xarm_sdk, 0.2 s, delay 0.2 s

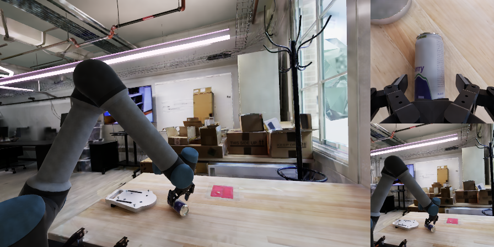R 509 -218 50, 26 32 -91, 79 -61 1, 76. Camera -210 -500 473, 95 30 -4, 30 -95 -6
arm.set_servo_cartesian([509.1, -218.1, 50.0, 179.5, -24.5, 52.7])
arm.set_gripper_position(760)

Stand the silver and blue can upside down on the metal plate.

arm.set_servo_cartesian([510.3, -215.0, 41.8, 179.8, -24.6, 52.6])
